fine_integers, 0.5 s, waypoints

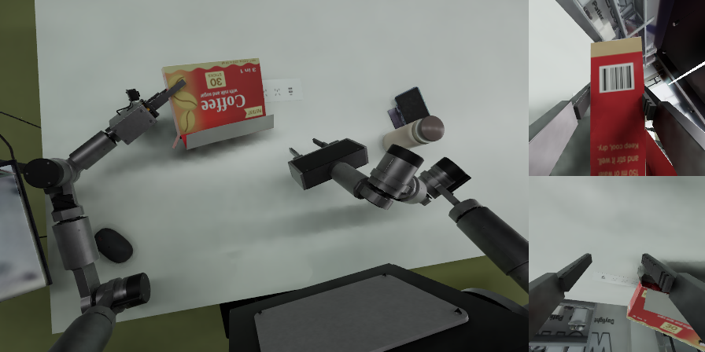R 442 -123 68, 49 3 -87, -17 98 -6, 66. L 635 171 139, 53 -85 -5, -44 -32 84, 45. Base. Camera 342 104 723, 6 -15 -99, -22 -97 13
44168,-12348,6768,-2462,26178,-181,6615,63479,17123,13891,16946,-179,8617,4516,0,0,0

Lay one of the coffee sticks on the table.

40462,-786,4034,-1418,27966,155,6619,62860,16615,14618,16715,-620,8824,3866,0,-3,3
